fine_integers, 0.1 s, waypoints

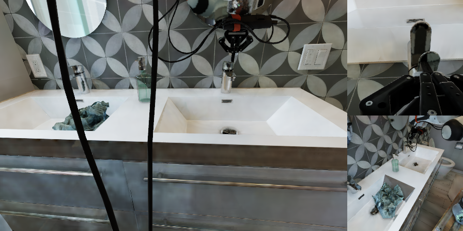R 778 -211 173, 34 7 -94, -22 97 0, 0. Camera 14 -273 272, 82 37 -44, 39 -92 -4
77764,-21076,17279,-3133,27740,488,0

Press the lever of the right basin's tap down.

76675,-20522,15254,-3472,27587,640,103
